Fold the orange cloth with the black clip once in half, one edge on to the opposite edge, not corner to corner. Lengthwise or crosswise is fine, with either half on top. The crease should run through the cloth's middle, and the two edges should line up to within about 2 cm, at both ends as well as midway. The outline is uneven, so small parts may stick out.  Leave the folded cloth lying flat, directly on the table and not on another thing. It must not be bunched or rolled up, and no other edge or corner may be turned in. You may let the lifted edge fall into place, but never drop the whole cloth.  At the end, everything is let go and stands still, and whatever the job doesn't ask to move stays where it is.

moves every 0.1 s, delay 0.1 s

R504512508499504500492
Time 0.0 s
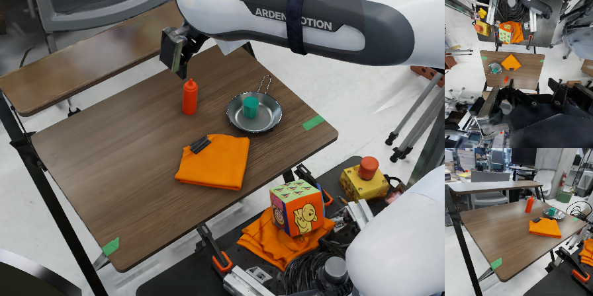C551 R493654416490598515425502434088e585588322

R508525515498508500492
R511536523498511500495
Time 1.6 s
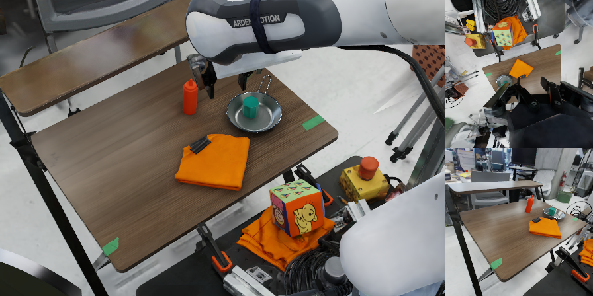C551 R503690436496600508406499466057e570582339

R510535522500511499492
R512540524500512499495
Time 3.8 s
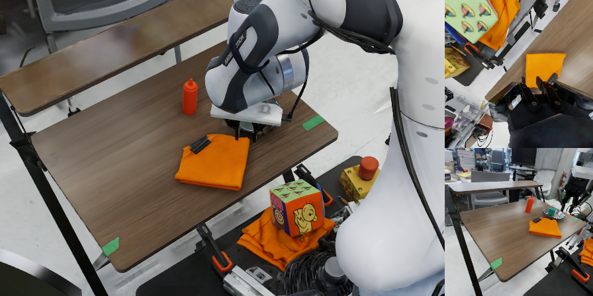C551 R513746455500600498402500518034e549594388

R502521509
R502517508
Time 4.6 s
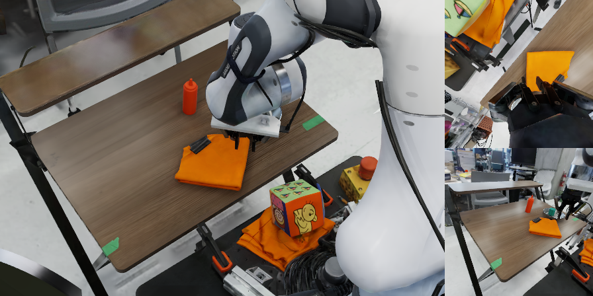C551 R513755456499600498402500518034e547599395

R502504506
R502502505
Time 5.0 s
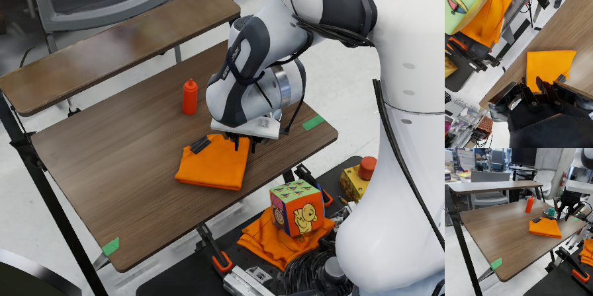C551 R513756456499600498402500519034e546600395

R502500505
R502500504
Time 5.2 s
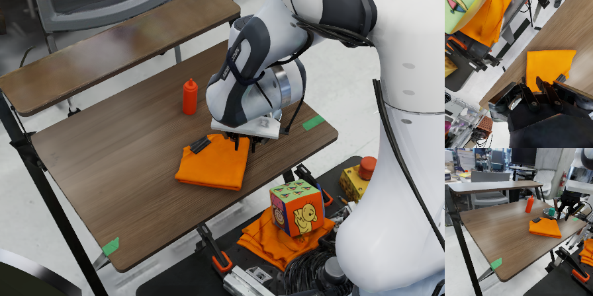C551 R513756457499600499402500519034e546600396

R502500502
hold
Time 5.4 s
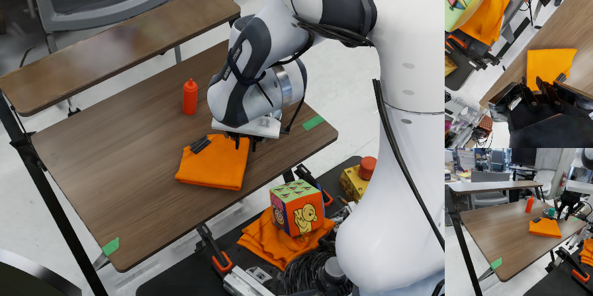C551 R514756458500600500402500519034e546600396

hold
hold
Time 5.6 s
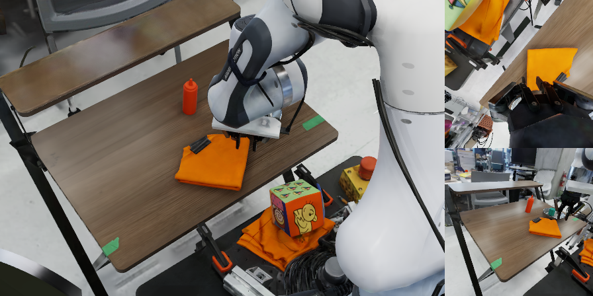C551 R514756458500600500402500519034e546600396

hold
R500515497
R500530495
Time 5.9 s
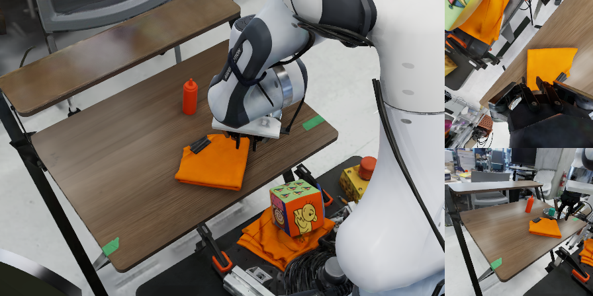C551 R514756458500600500402500519034e546600396

R500533495
R500534496
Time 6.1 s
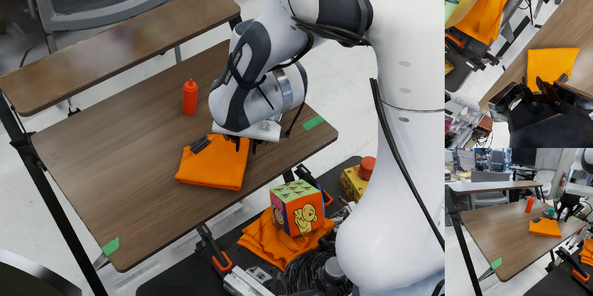C551 R514761457499600500402499519034e545603399

R499531499
R498523502
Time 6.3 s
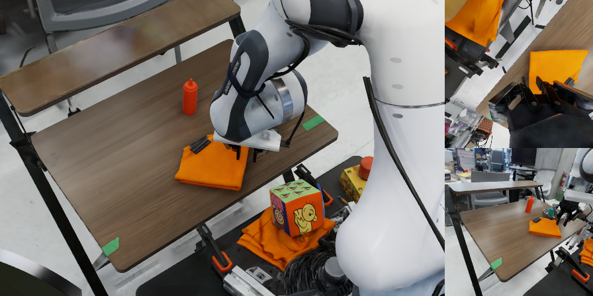C551 R514766456500600500402500519034e544605401

R498517503
R498509503500500499467
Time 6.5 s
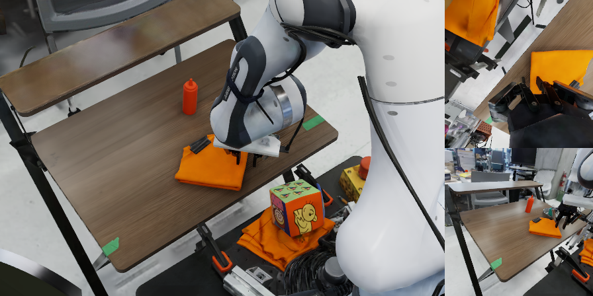C551 R514769456500600500402500519034e543608403

R498504503500500499467
R499502502500500499471
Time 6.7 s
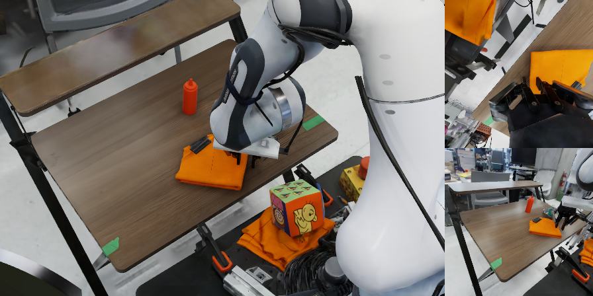C551 R514769456499600500402499519020e542608404

R501503500500500499480
R502503499499500499490
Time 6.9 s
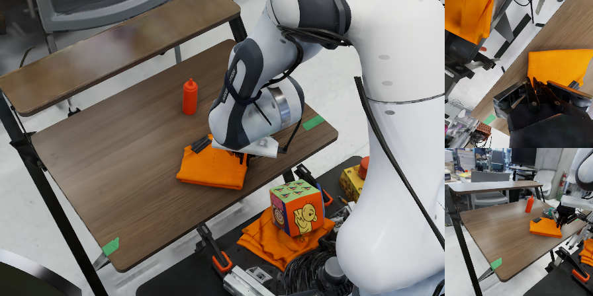C551 R514769457500600500402500519009e542608404

R501503499499500499491
R501503499499500500491
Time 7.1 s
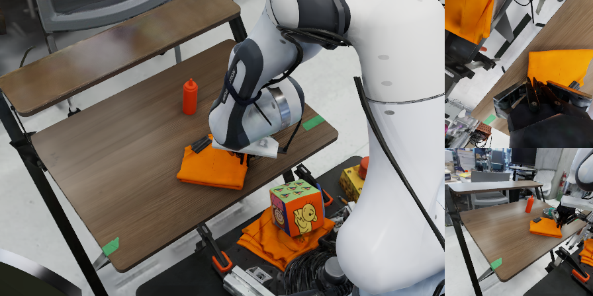C551 R514770457500600500402500519009e542609404

R501502499499500500491
R501502499
R501502499
R501502499
hold
R501485499
R501469499
R501445499
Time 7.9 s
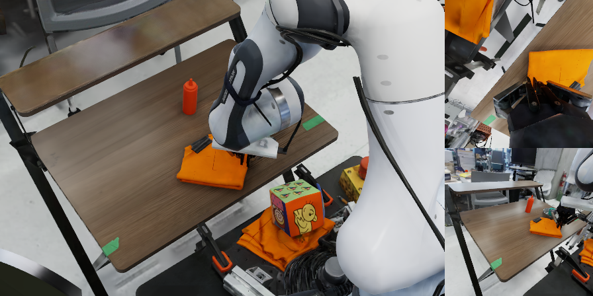C551 R514769457500600500402500519009e542608403

R500422499
R500430497
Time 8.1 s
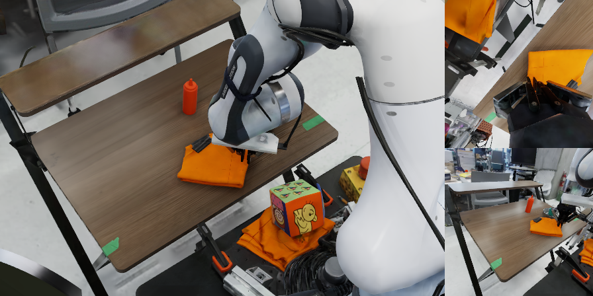C551 R514763458501600499402501519009e543604400

R500423492
R501420487
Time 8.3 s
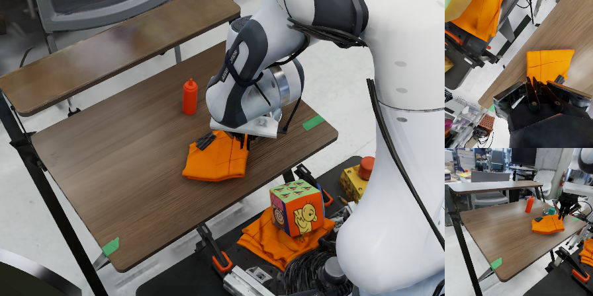C551 R514753460501600500402501519009e546599395

R501416486
R501413486
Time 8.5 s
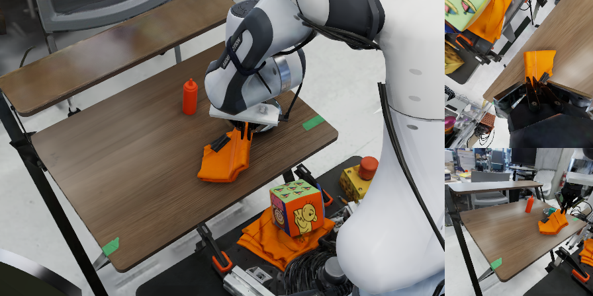C551 R514744460502600500402502519009e549594388

R492435487
R483460488
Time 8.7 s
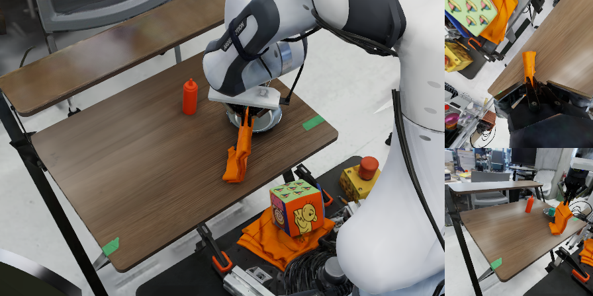C551 R513733460502600500402502520009e552591382

R470486490
R461503492
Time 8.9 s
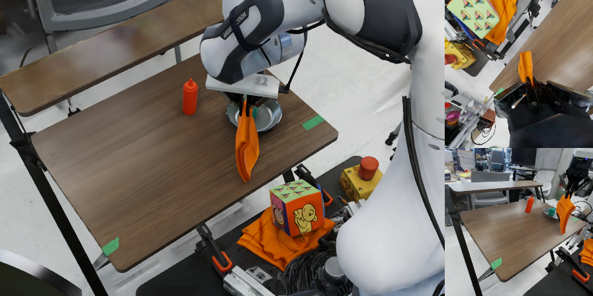C551 R512730460501600501402501519009e552589380

R453509497
R458508501
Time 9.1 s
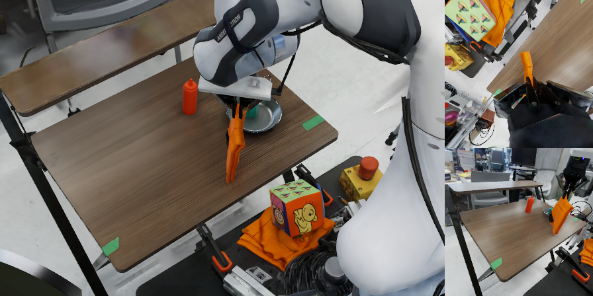C551 R506731459501600500402501518009e550590381

R456510505
R455511508
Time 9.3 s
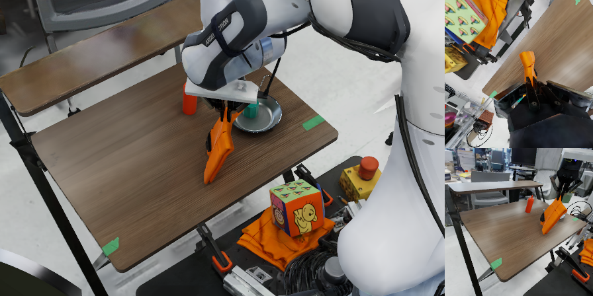C551 R500733459501600500402501518009e548592384

R451512509
R458509507
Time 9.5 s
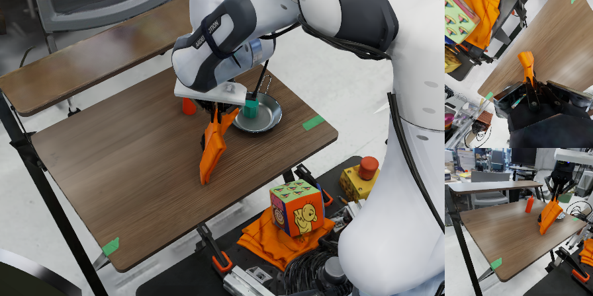C551 R494736460501600499402501519009e545594386

R457510507
R456511508
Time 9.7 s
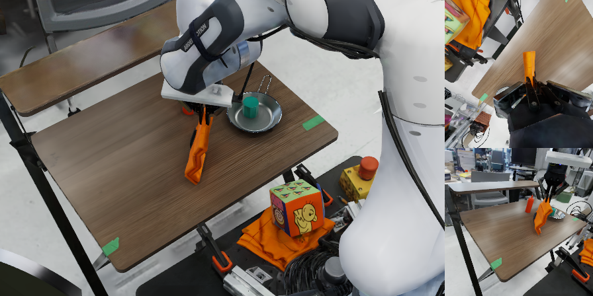C551 R488738461500600499402500519009e542597389

R454511509
R460509507
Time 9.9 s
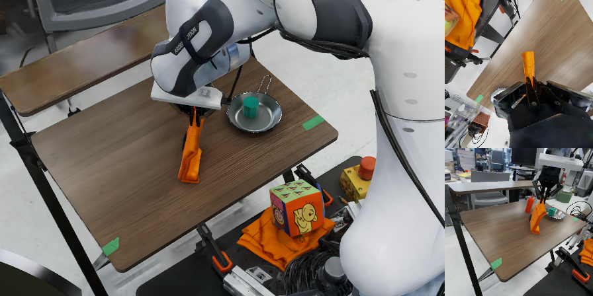C551 R483741462500600500402500519009e539600392

R466510506
R472510505
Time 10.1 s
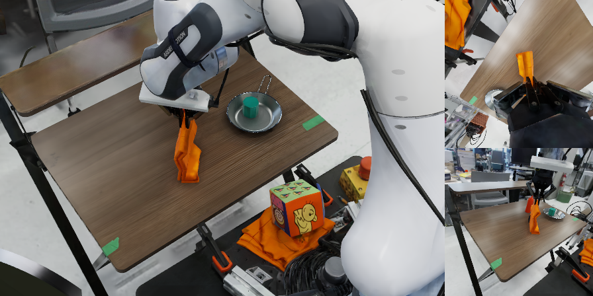C551 R478743463500600500402500519009e536603394

R476508504
R479506503
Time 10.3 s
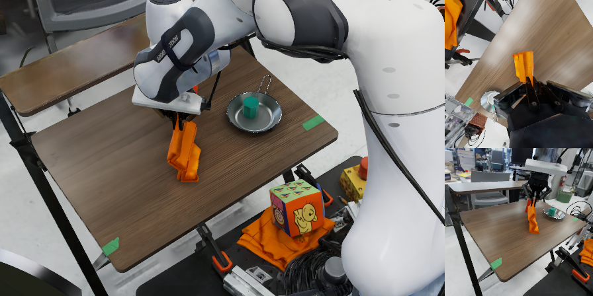C551 R475746464500600499402500519009e534605396

R482504502
R484501502
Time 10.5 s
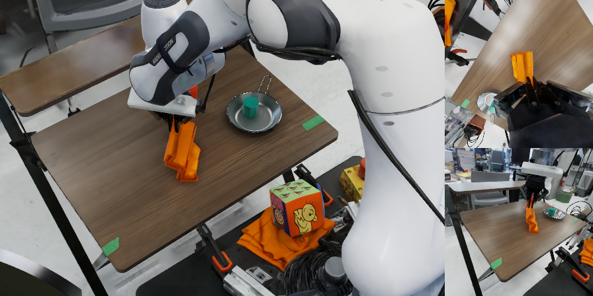C551 R473748464500600499402500519009e532607397

R486499501
R487498501
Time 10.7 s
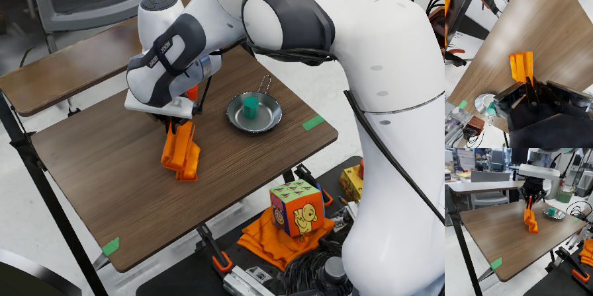C551 R471750465500600499402500519009e531609398

R487497500
R487498500
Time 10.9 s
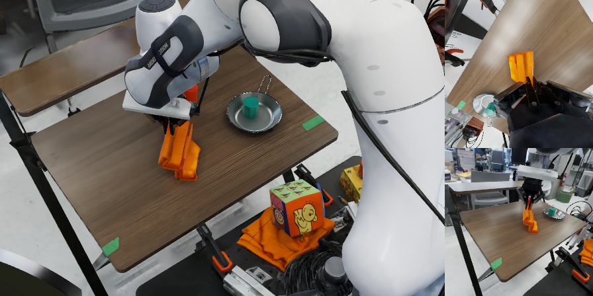C551 R470751465500600499402500519009e530610398

R489496500
R491494499
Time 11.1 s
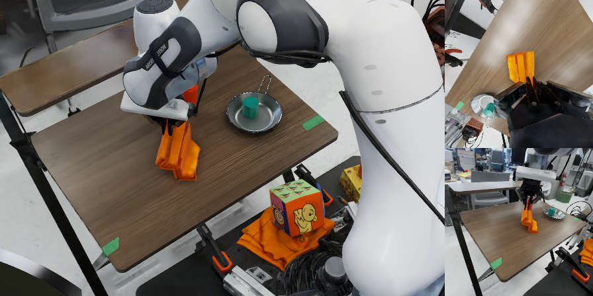C551 R469752465500600499402500519009e530611399

R493492499
R494491499
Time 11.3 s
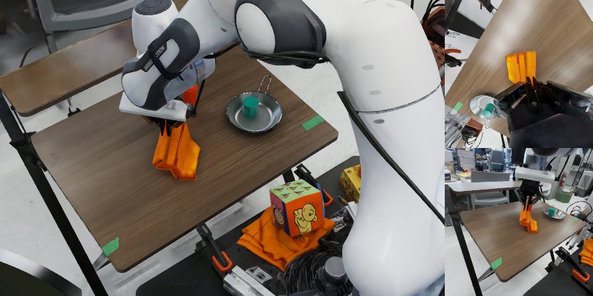C551 R469752465500600499402500519009e529611399

R495490499
R495490498
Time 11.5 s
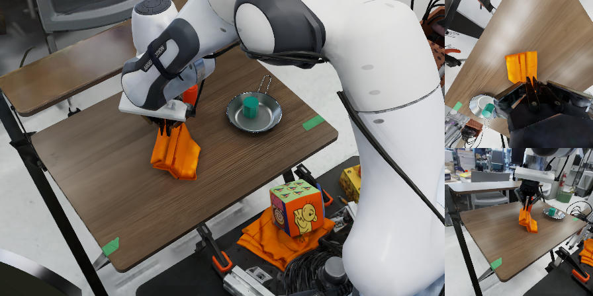C551 R468752466500600499402500519009e529611399

R496491497
R498493497
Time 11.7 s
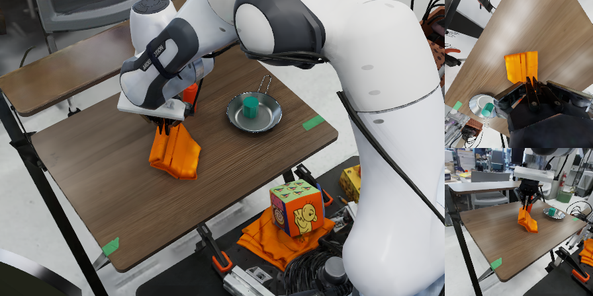C551 R467751466500600500402500519009e529611399

R500494497
R502495498
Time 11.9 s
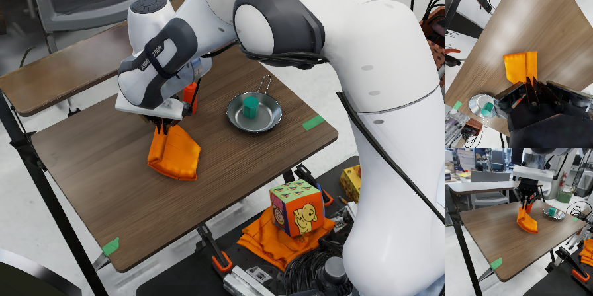C551 R467751466500600500402500519009e529611399

R502496498
R502497498
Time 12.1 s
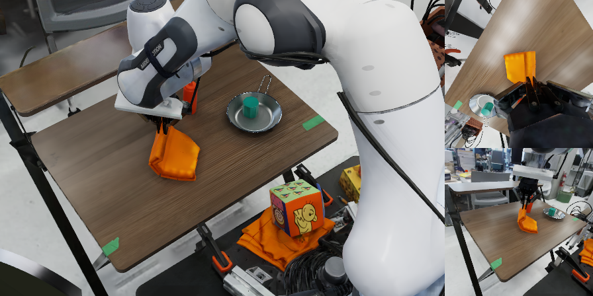C551 R467750466500600500402500519009e529611398

R502499498
R502500497
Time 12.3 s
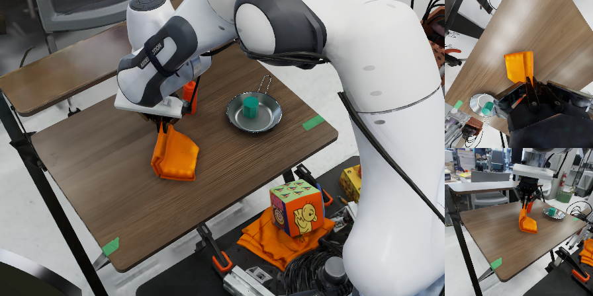C551 R467750466500600500402500519009e529611398

R502501498
R501500498
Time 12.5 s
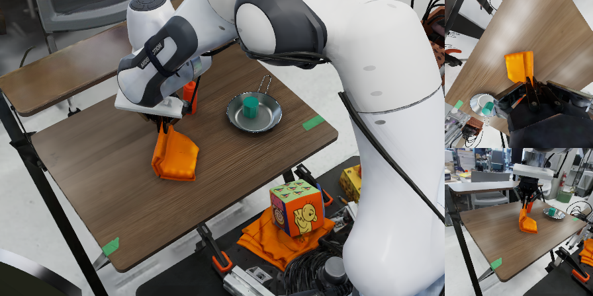C551 R467750465500600499402500519009e529610398

R501500500
hold
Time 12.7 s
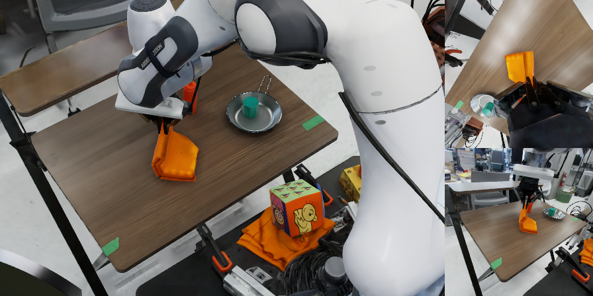C551 R467750465500600499402500519009e529610398

hold
hold
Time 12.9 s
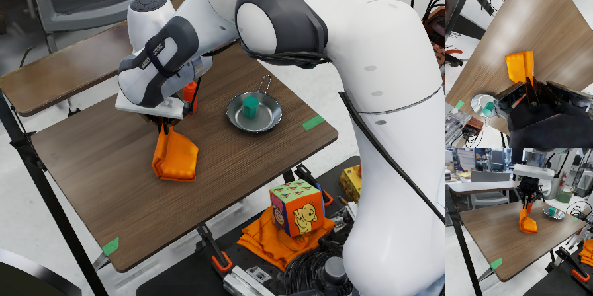C551 R468750465500600499402500519009e530610398

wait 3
R511503500
R523505500
R534511499
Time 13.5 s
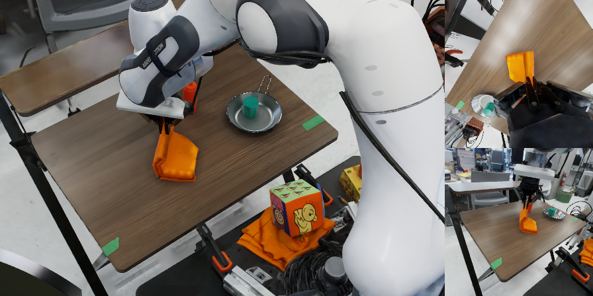C551 R470750465500600499402501520009e530610398

R539517499
R539524499
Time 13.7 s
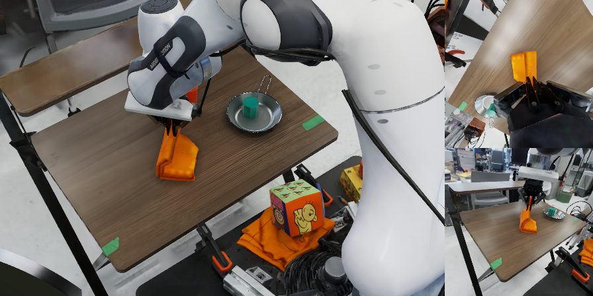C551 R475752465500600499402501521009e532609399

R536530499
R528530500502497500491
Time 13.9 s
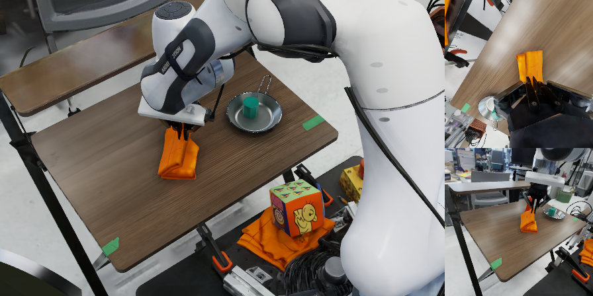C551 R481756464500600498402500521009e534609400

R521531502502497500491
R512527504
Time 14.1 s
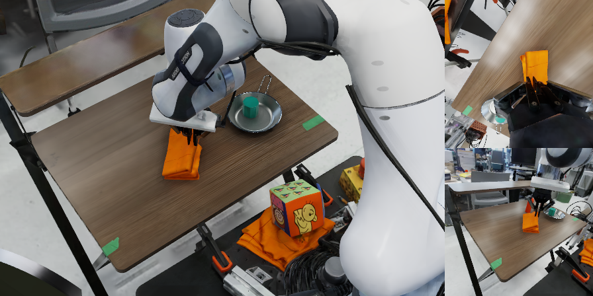C551 R485759463500600499402500520009e534610401

R507524506
R503517508501498500517
